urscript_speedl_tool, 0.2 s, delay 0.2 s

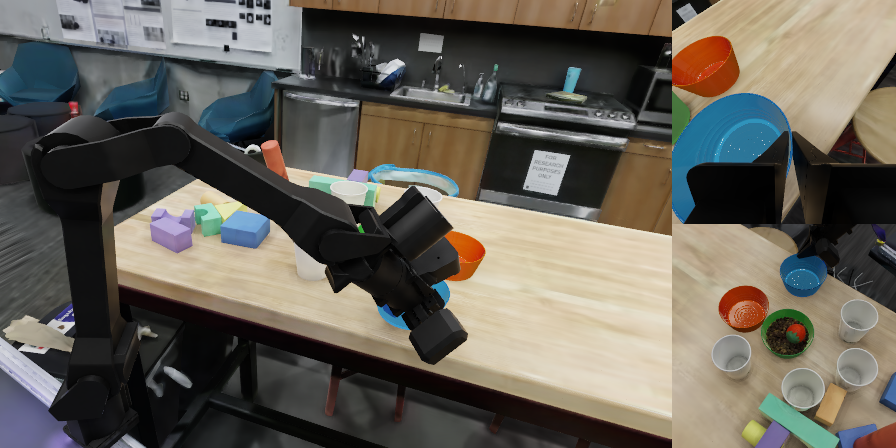R 164 391 490, 62 67 40, 37 19 -91, 1. Camera 443, 3 47 88, 100 -6 0

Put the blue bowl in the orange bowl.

speedl(in_tool([0.191, -0.120, 0.023, 0.00, 0.00, 0.00]), a=5)
rq_move(255)
